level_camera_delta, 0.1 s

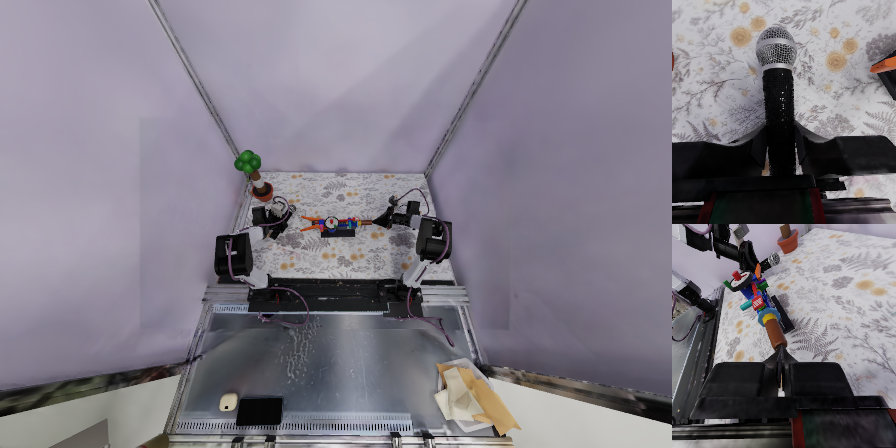R 201 875 522, -95 14 27, 30 38 87, 0. L -288 935 543, 38 62 69, 88 -3 -47, 37. Camera 972, 0 87 50, 100 0 0

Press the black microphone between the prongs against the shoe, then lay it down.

R500500500500500500500 L497512501478484510489
